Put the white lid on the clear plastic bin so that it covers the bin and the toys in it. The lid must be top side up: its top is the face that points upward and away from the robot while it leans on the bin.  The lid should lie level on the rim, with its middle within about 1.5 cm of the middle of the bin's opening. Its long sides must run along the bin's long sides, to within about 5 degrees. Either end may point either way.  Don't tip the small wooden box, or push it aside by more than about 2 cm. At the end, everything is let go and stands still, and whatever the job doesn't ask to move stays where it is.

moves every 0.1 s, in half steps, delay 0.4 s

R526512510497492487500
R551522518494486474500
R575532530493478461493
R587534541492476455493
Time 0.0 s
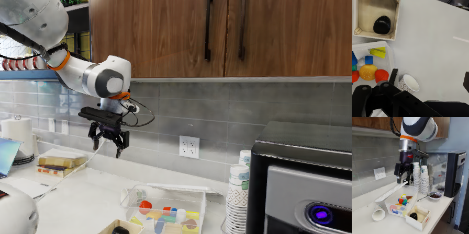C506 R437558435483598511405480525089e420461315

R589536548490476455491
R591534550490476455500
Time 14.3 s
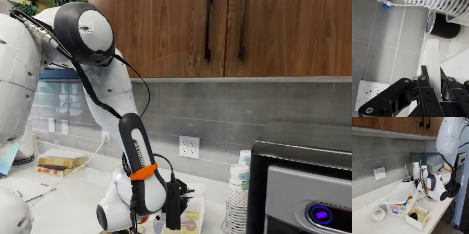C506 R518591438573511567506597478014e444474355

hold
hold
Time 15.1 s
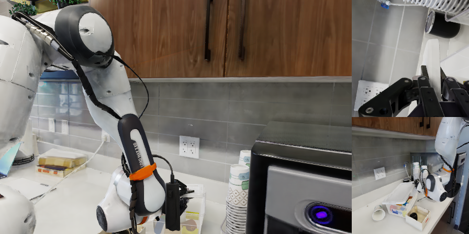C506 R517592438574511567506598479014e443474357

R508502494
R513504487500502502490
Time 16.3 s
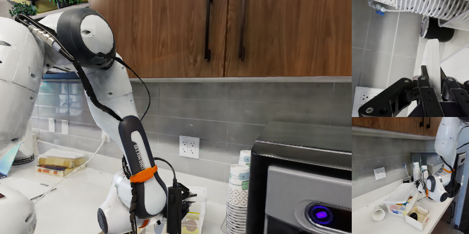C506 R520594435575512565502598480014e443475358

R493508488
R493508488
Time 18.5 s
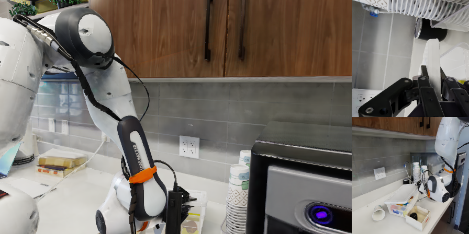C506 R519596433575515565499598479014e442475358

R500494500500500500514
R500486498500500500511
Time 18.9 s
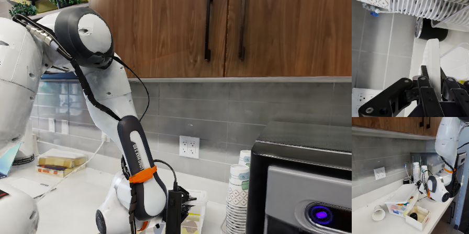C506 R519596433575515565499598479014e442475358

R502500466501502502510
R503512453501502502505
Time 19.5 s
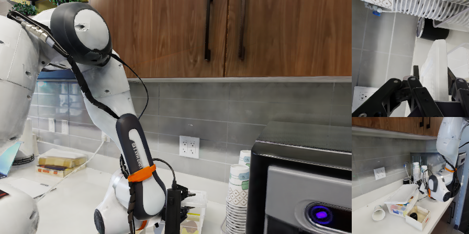C506 R518595431574515565500598478035e442474356

R490448446472524504537
R479414458466530506531
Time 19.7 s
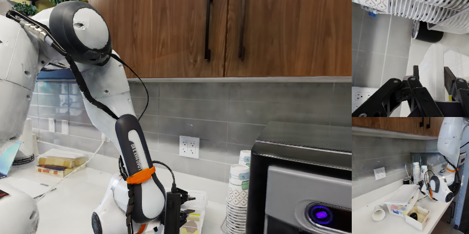C506 R518597427574517565499597476036e442474356

R472388469461532507540
R469376474461530509533
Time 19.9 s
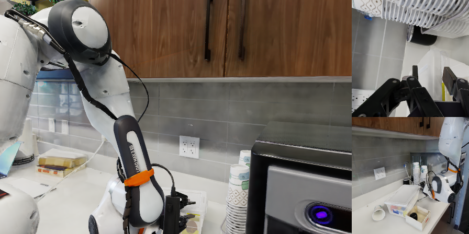C506 R518599423575519563498596473041e441473355

R476406478473522508524
R486444482486514507515
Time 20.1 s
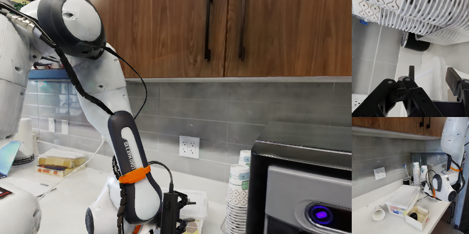C506 R518597419579525557496593465051e439470350

R496480483495508503506
R502504482497508503500
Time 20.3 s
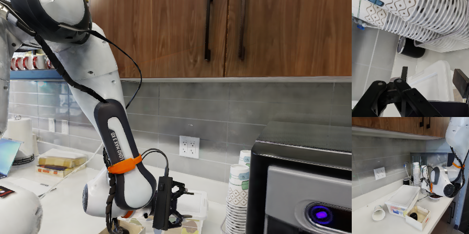C506 R516590418583531547492589455069e436466340

R508510485499508504500
R509508490500508502500
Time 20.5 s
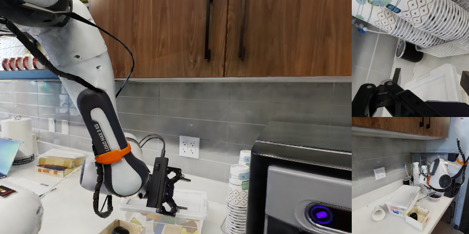C506 R514582418584535541489585449086e433463330

R510504494500506502500
R509502496
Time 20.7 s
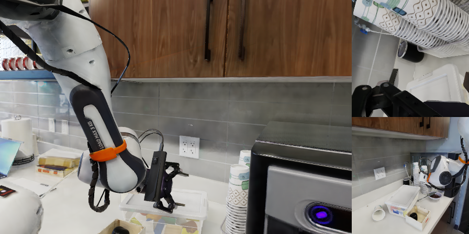C506 R512579417584536541489585448089e432462326

R508502500
R506502501
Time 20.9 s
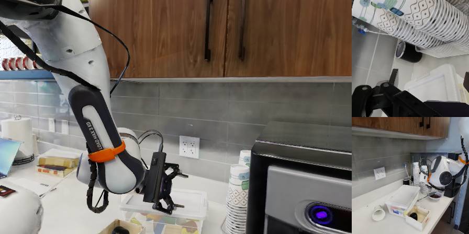C506 R512580416584537540488584448089e432462326

R505500503
R503500505
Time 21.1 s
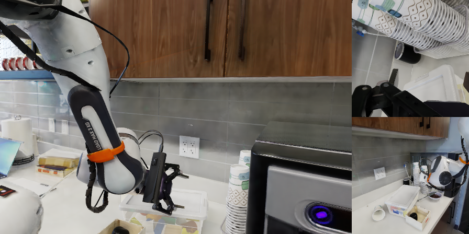C506 R512580416584537539486584448089e432462326

R503500505
R503500505
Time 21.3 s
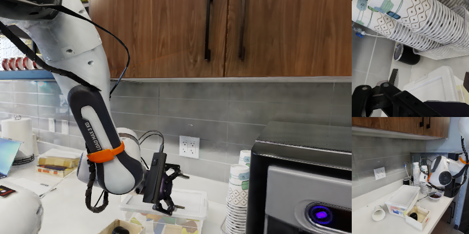C506 R513580415584538538486584448089e432462326

R503502503
hold
hold
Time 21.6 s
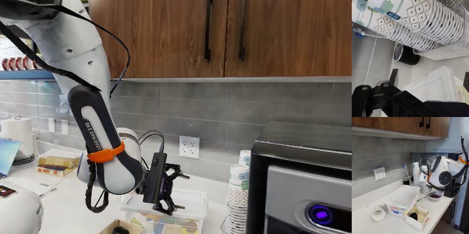C506 R513580415585538538486584448089e432462326

hold
hold
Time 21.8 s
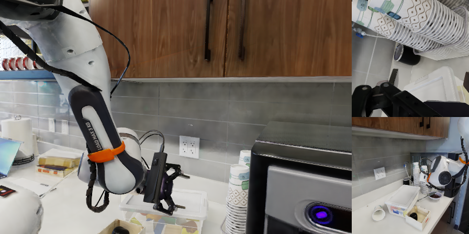C506 R513580415585537538486584448089e433462326

hold
hold
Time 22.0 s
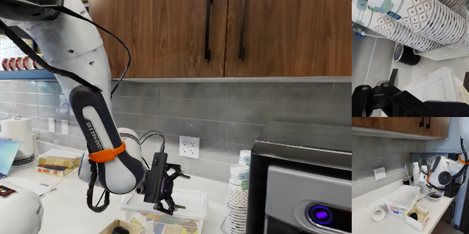C506 R514581416585537538486584448089e433462326

hold
hold
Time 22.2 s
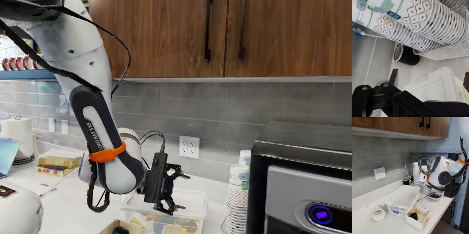C506 R514581416585537538486584448089e433462327

hold
hold
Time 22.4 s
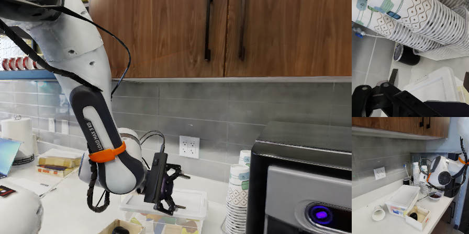C506 R514581416585537538486584448089e433462327

hold
hold
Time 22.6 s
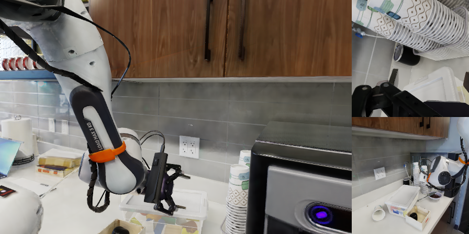C506 R514581416585538538486584448089e433462327

hold
hold
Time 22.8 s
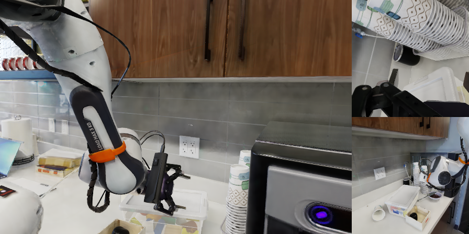C506 R514581416585538538486584448089e433462327

hold
hold
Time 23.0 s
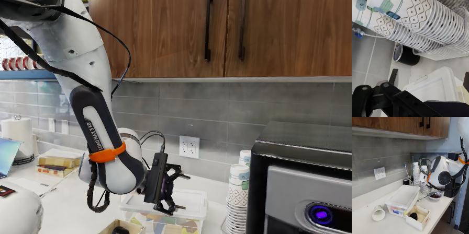C506 R514581416585538538486584448089e433462327

done
